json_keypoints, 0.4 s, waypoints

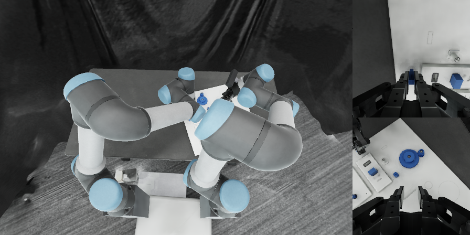R 511 -277 121, 18 41 -90, 91 -41 0, 25. L 429 -90 38, -28 -8 -96, 28 -96 -1, 9. Camera -92 -42 1046, 46 2 -89, 1 -100 -2
{"right": {"points": [488.9, -325.5, 228.9, 490.3, -267.7, 121.3, 531.3, -286.0, 121.4]}, "left": {"points": [461.8, -81.2, 152.6, 432.7, -104.1, 37.6, 424.5, -76.8, 37.7]}}

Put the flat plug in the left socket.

{"right": {"points": [489.2, -325.3, 227.9, 490.8, -267.5, 120.4, 531.7, -285.8, 120.5]}, "left": {"points": [461.7, -81.2, 151.5, 434.7, -110.8, 36.4, 422.6, -70.0, 36.6]}}
